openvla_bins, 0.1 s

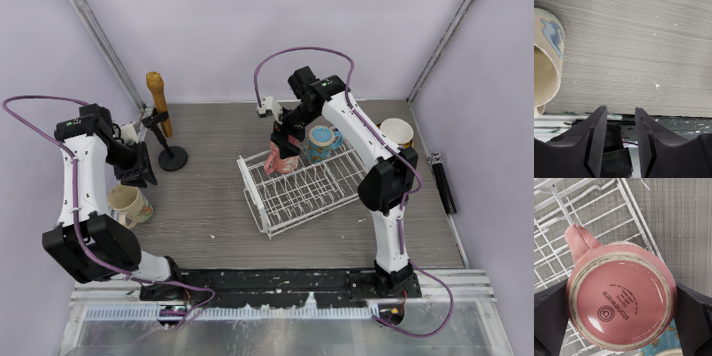R 48 -105 825, -59 38 71, 7 -85 52, 86. L -333 9 756, 14 26 95, 95 -30 -6, 29. Camera 856, -2 -49 -87

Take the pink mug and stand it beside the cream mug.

131 126 120 128 125 135 172 134 127 126 129 131 125 98
